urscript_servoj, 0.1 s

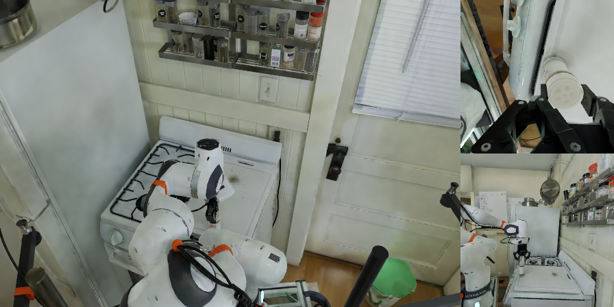R joints -27 -61 49 -170 44 112 84, 268 67 171, 1 -1 -100, 97 -23 1, 43. Camera -558 76 1236, 73 -6 -68, -8 -100 0
servoj([-0.4766, -1.0730, 0.8465, -2.9647, 0.7663, 1.9574, 1.4575])
rq_move(128)

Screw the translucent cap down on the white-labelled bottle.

servoj([-0.4782, -1.0582, 0.8539, -2.9559, 0.7706, 1.9488, 1.4836])
rq_move(245)
